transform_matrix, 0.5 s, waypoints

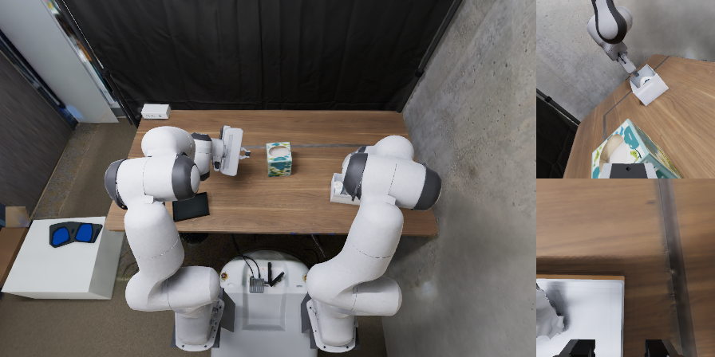R 489 -459 82, 2 0 -100, -14 -99 -1, 31. L 570 80 211, 8 -94 -34, -73 18 -66, 0. Camera -148 -31 1191, 52 2 -86, 1 -100 -2
right matrix: 0.991 -0.136 0.018 0.489 -0.136 -0.991 0.004 -0.459 0.017 -0.007 -1.000 0.082; gripper: 0.031
left matrix: -0.678 -0.730 0.083 0.570 -0.306 0.178 -0.935 0.080 0.668 -0.660 -0.344 0.211; gripper: 0.000

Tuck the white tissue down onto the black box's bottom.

right matrix: 0.991 -0.133 -0.005 0.472 -0.133 -0.991 0.006 -0.395 -0.005 -0.005 -1.000 0.129; gripper: 0.015
left matrix: -0.681 -0.728 0.081 0.570 -0.303 0.180 -0.936 0.081 0.667 -0.662 -0.343 0.211
